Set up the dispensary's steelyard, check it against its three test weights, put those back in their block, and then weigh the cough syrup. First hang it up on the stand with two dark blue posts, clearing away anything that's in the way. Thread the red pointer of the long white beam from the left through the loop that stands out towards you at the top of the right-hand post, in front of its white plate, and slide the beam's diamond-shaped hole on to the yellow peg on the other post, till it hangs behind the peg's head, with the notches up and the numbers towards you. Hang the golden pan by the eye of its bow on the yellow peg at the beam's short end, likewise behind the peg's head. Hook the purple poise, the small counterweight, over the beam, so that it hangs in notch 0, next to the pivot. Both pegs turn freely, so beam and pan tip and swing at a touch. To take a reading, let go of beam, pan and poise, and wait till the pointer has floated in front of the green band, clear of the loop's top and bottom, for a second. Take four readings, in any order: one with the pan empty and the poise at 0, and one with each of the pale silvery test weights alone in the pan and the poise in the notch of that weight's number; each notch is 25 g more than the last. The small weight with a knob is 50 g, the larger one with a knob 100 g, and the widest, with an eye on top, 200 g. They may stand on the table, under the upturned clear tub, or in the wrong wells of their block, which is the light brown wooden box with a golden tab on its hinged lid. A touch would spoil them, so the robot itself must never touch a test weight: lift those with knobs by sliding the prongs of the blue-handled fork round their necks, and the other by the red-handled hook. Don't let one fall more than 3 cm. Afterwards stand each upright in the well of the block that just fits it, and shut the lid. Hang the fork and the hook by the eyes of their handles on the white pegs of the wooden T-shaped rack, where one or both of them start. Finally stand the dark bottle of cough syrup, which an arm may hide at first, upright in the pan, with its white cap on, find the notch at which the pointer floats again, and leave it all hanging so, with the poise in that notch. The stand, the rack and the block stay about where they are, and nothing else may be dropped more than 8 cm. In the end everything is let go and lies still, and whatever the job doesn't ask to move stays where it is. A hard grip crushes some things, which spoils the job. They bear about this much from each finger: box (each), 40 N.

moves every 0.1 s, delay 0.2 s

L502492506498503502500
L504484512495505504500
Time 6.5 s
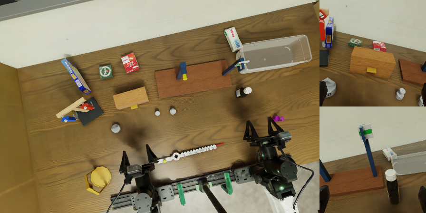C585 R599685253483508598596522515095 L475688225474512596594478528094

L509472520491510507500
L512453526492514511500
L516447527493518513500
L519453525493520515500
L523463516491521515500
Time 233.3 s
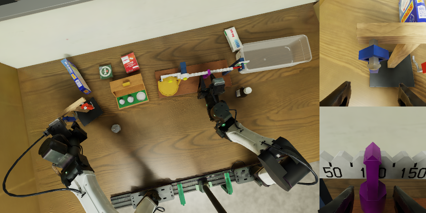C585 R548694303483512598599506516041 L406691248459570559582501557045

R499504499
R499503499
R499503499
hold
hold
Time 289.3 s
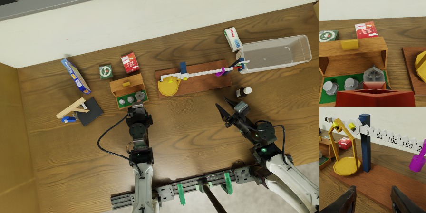C585 R560685272439522576578499563037 L477699272488547588599500514014

L501500504
L501496504
L500495504
L500495504
L499496503
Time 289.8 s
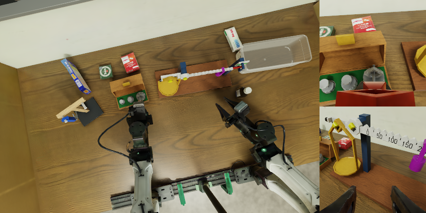C585 R560685272439522576578499563037 L477702272490549587599500511014

L499498501
hold
hold
hold
hold
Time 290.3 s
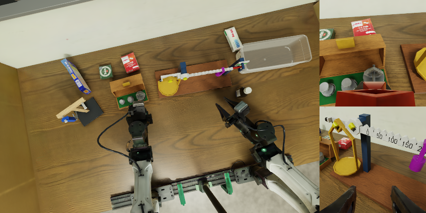C585 R560685272439522576578499563037 L477701273490548587599500511014

hold
L500502500
L500504499499500500490
L500504499
L500503499
L500502499
L500502499
L500502499
L500502499
L500502499
L500502499
L500502499
L500502499
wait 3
L502503499
L504505500499501500490
L503505500
L503503500
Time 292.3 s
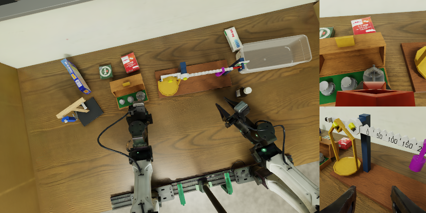C585 R560685272439522576578499563037 L477702273490549587599500511014

L503500500
L503499500
L503499500
L503499500
L502499500
hold
L501501499
L501502499499500499490
L501503499
L501503499
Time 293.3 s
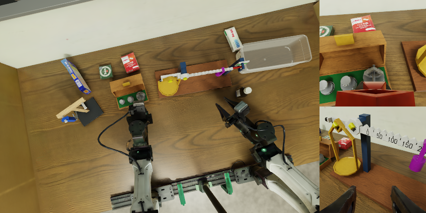C585 R560685272439522576578499563037 L477702273490549587599500511014

L501503499
L501503499
L501503499
L501502499
hold
hold
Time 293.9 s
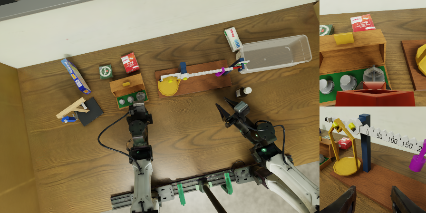C585 R560685272439522576578499563037 L477703273490550586599500511014

hold
L501502500
L500504500
L500503500
L500503500
L500502500
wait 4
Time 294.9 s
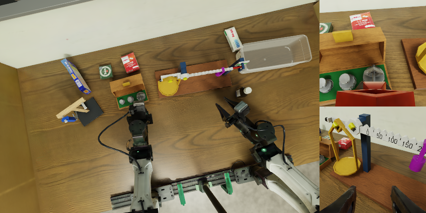C585 R560685272439522576578499563037 L477704273491551586599500511014

hold
L501501499
L500502499
L501505498498500500490
L501508498
L501508498
L501509497497500500490
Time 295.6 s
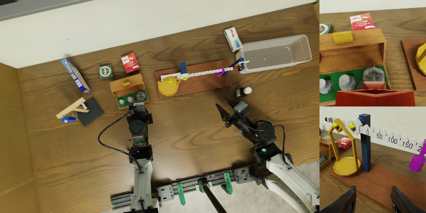C585 R560685272439522576578499563037 L477704273491551586599500511014

L501510495497500500490
L501509495497500500490
L501509495497500500490
L501509495497500500490
L501509495497500500490
L501509495497500500490
L501509495497500500490
L500508496
L500507496
L500505497
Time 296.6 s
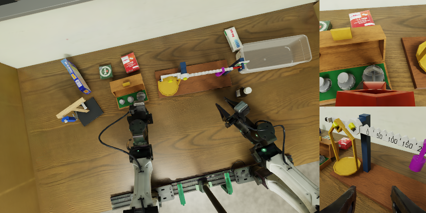C585 R560685272439522576578499563037 L478706273491552585599500511014

L500504498
L500503499
L500502499
hold
hold
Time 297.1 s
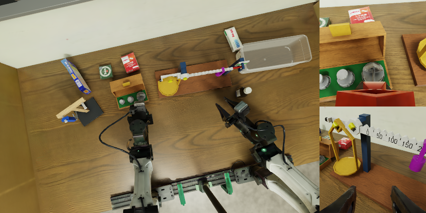C585 R560685272439522576578499563037 L478707272491553584599500511014

hold
L500497496
L500493491
L500494490
L498489493503499501490
L497491494504499501490
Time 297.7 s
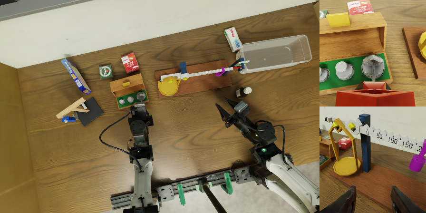C585 R560685272439522576578499563037 L478709270491556583599500511014

L497492495504499501490
L497492497503499501490
L497491499503499500490
L497490501503499500490
L497490500503499501490
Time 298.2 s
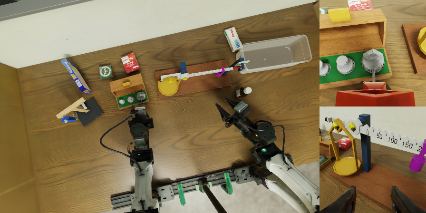C585 R560685272439522576578499563037 L478710268491555583599500511014

L497490500503499501490
L497490501503499501490
L497490502503499501490
L497491502
L498494502
L499496501
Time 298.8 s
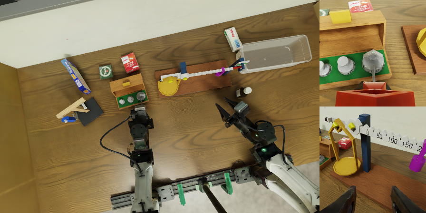C585 R560685272439522576578499563037 L478708267491554584599500511014

L499498501
L499498501
L500498501
L500498501
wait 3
L501489497
L501478493
L488468489499496499490
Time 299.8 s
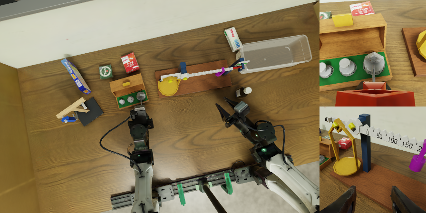C585 R560685272439522576578499563037 L478707267490554584599500511014

L474463488498492498490
L461473494499489498490
L457484499500488498490
L458500498497488497490
L473505499496492497490
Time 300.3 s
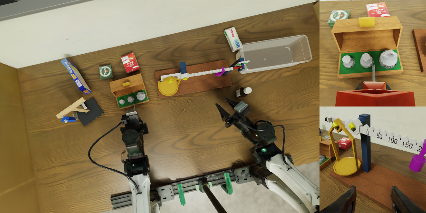C585 R560685272439522576578499563037 L467698261481558580597500523014

L472505500496492497490
L466506499495490496490
L457506497494488496490
L456506497494487496490
L456506497494487496490
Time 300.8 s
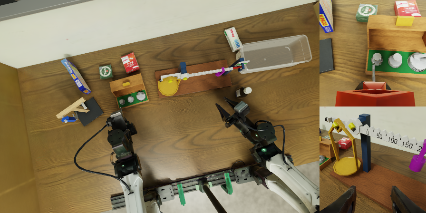C585 R560685272439522576578499563037 L453700257472563572593500537014

L456506497494487496490
L456506499494487496490
L459506501495488496490
L464505503496489497490
L476505503497493498490
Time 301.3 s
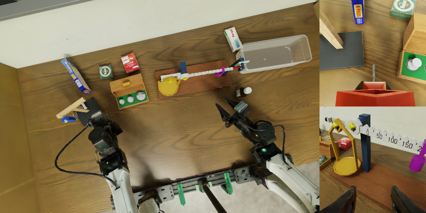C585 R560685272439522576578499563037 L436702255463570561586500551014

L482504508498496498490
L485504512498497498490
L485504514499498498490
L487505512499498498490
L489506510499498498490
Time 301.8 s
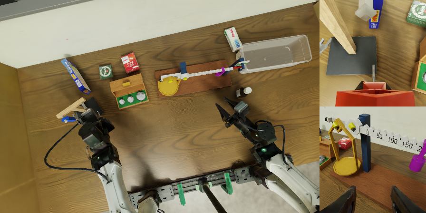C585 R560685272439522576578499563037 L430701258461571558583501556014

L490505510
L491506508499498498490
L491505508
L490506509499498498490
L490506509499498498490
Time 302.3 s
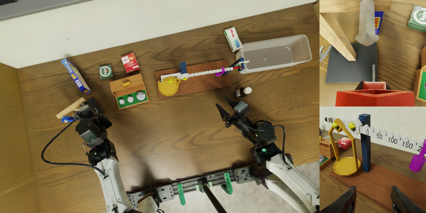C585 R560685272439522576578499563037 L428701261460571558583501556014

L492506506498498498490
L494506503498498498490
L494506503
L494506503
L494506503
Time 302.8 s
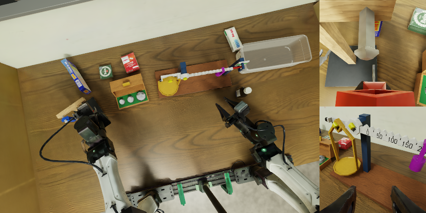C585 R560685272439522576578499563037 L427701262460571558583501556014

L496505501
L497503500
hold
hold
hold
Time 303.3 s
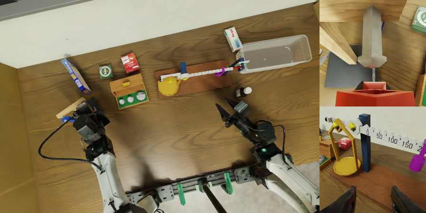C585 R560685272439522576578499563037 L425703263461573556582500557014

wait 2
L499500503
L497500505
L495500507
L495500506501500500490
L495500506
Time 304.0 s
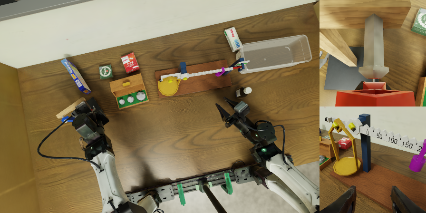C585 R560685272439522576578499563037 L424703264461573556582500557014

L495499507
L497499506
L499499503
hold
hold
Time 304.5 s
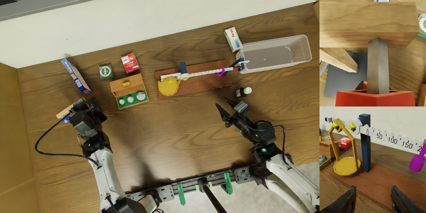C585 R560685272439522576578499563037 L422703266460572556582500558014

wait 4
L499500504
L497500506
L497500506
L497499506501500501490
L497499506
L497499505
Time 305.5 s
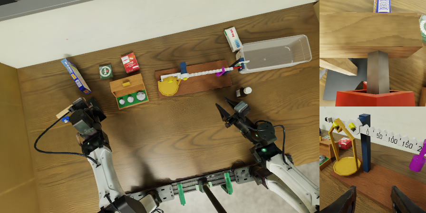C585 R560685272439522576578499563037 L421703268460572556582500558014

L498499504
L499498503
L500498503
L500498502
L500499502
L500499502
hold
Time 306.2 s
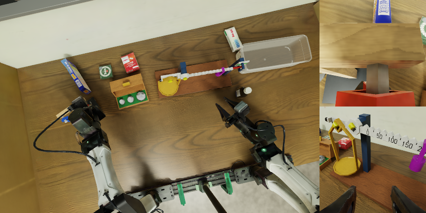C585 R560685272439522576578499563037 L421703269460572557582500558014

hold
L501501501
L501502501
L501503500499500499533
L501504499499500499533
L501503499499500499523
